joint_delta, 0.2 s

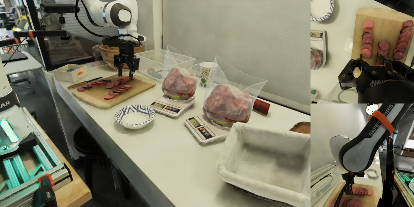R joints 15 27 -2 -118 1 136 -3, 522 124 77, -19 -3 -98, -25 97 2, 66. Camera 1 -667 416, 59 66 -47, 73 -68 -3

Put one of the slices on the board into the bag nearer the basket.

R495505493508497497506499
